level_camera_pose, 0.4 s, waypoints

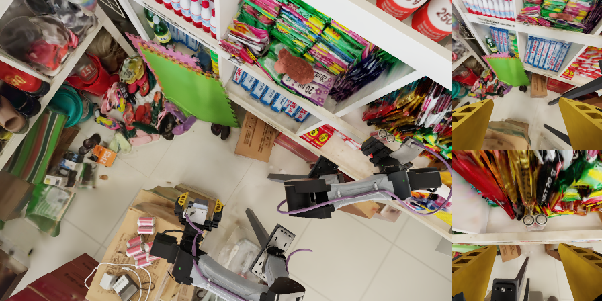R 534 809 76, 34 70 63, 83 8 -55, 92. L -79 790 -91, 18 54 82, 98 -2 -20, 92. Camera 962, 0 100 9, 100 0 0
R634702269534570563583508445092 L480697227518554582598498480092

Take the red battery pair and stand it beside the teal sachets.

R636699268540568561583501444093 L480697227518554582598498480093
